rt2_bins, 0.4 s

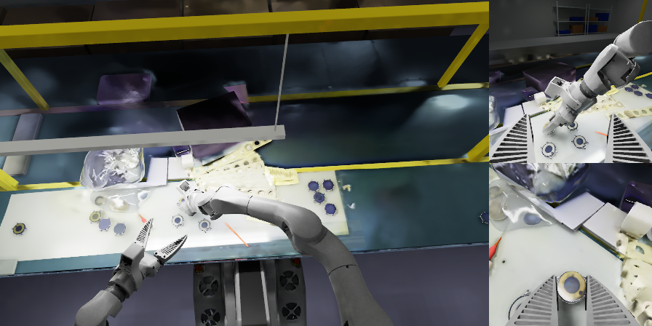R 593 250 37, 41 40 -82, 69 -72 -1, 45. L 392 262 270, 80 -43 -41, -48 -88 0, 119. Camera 36 36 1301, 49 -3 -87, -7 -100 0

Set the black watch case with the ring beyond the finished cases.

0 128 128 122 128 128 128 172 128 128 128 128 128 128 0
